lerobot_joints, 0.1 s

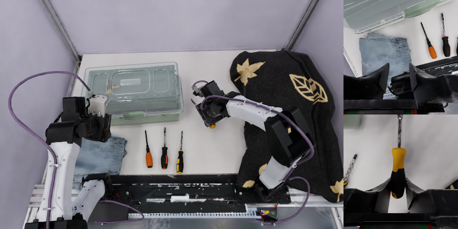R joints 32 98 61 -30 2 1, 302 -118 61, 35 20 -91, 52 -85 2, 33. L joints 4 48 54 -63 10 16, 188 299 194, 54 -14 -83, -25 -97 0, 45. Camera -175 10 948, 50 4 -86, 1 -100 -4
{"right_j1.pos": 31.6, "right_j2.pos": 97.9, "right_j3.pos": 61.5, "right_j4.pos": -30.2, "right_j5.pos": 1.6, "right_j6.pos": 0.5, "right_grip.pos": 38, "left_j1.pos": 4.0, "left_j2.pos": 48.5, "left_j3.pos": 54.2, "left_j4.pos": -63.2, "left_j5.pos": 9.7, "left_j6.pos": 15.8, "left_grip.pos": 53}

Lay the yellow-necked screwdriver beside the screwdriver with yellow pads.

{"right_j1.pos": 45.1, "right_j2.pos": 87.2, "right_j3.pos": 54.0, "right_j4.pos": -31.7, "right_j5.pos": 16.2, "right_j6.pos": 27.3, "right_grip.pos": 0, "left_j1.pos": 4.0, "left_j2.pos": 48.5, "left_j3.pos": 54.2, "left_j4.pos": -63.2, "left_j5.pos": 9.7, "left_j6.pos": 15.8, "left_grip.pos": 53}
